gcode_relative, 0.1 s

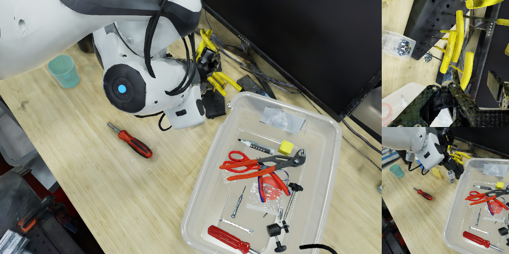R 664 -8 198, 69 9 -72, 71 11 70, 42. Camera 309 -282 813, 33 32 -89, 69 -72 0

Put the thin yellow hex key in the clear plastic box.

G91 G1 X5.6 Y2.2 Z-5.0 A0.0 B0.0 C0.0 S30.8
